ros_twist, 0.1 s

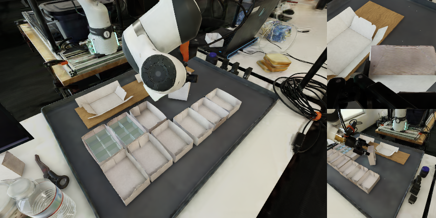R 565 42 106, -46 70 -55, 82 56 3, 84. Camera 919 -362 469, -52 47 -72, 66 75 1

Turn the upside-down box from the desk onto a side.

twist: {linear: {x: 0.000, y: 0.006, z: 0.004}, angular: {x: 0.01, y: -0.02, z: -0.01}}
gripper: {position: 0.044}
